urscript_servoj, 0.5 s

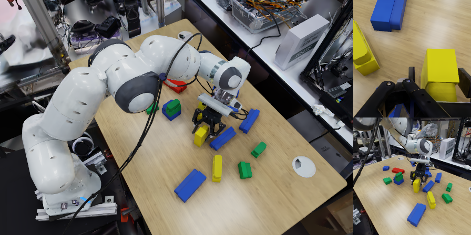R joints 8 41 2 -89 -16 88 -17, 508 10 59, -62 -37 -70, -52 86 1, 60. Camera 244 -407 978, 19 50 -85, 94 -35 0
servoj([0.1352, 0.7187, 0.0337, -1.5501, -0.2790, 1.5315, -0.2883])
rq_move(80)

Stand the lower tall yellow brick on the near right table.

servoj([0.1286, 0.7176, 0.0372, -1.5469, -0.2756, 1.5375, -0.2822])
rq_move(82)
